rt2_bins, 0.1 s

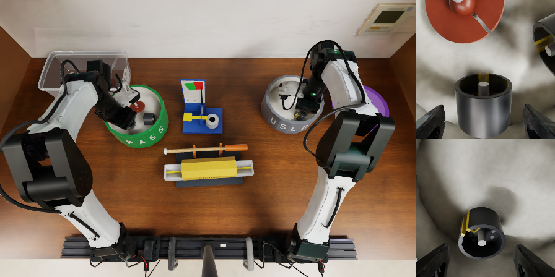R 459 -329 99, 5 -9 -99, 95 -29 8, 53. L 394 293 99, 9 -4 -99, -44 -90 -1, 62. Camera 43 1 785, 39 1 -92, 1 -100 0

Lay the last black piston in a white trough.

0 128 128 128 127 128 128 105 129 128 131 128 126 128 84
